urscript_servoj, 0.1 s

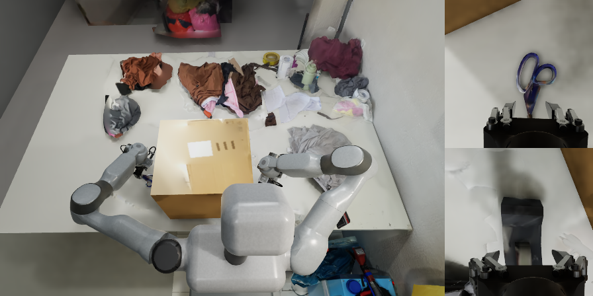R joints 63 56 -120 117 0 -17 -49, 463 -219 103, 33 -18 -93, 48 88 0, 89. L joints 137 27 -79 -82 4 -1 61, 479 499 54, 6 16 -99, -94 35 0, 54. Camera -101 27 1352, 50 1 -87, -1 -100 -2
servoj([1.1017, 0.9777, -2.0907, 2.0373, -0.0068, -0.3014, -0.8565]) # right
rq_move(1) # right
servoj([2.3961, 0.4654, -1.3850, -1.4287, 0.0714, -0.0176, 1.0627]) # left
rq_move(102) # left

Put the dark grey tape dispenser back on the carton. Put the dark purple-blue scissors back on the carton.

servoj([1.0373, 0.9841, -2.1123, 1.9989, -0.0346, -0.3101, -0.8170]) # right
rq_move(0) # right
servoj([2.4261, 0.4756, -1.3769, -1.4107, 0.0761, -0.0292, 1.0294]) # left
rq_move(100) # left
